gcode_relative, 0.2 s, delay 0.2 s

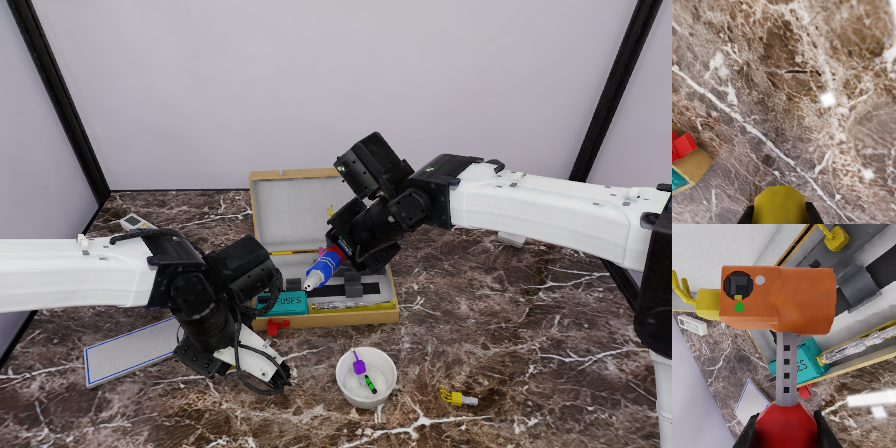R 350 -2 167, 42 44 -79, -48 -64 -60, 30. L 220 166 77, 23 0 -97, -85 49 -21, 30. Camera -169 -1 663, 76 0 -65, 0 -100 -1

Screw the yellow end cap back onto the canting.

T1 G91 G1 X1.0 Y1.3 Z-0.5 A0.1 B0.2 C0.1 S17.4
T2 G91 G1 X-4.6 Y-2.4 Z7.9 A-4.0 B-2.2 C6.8 S18.4
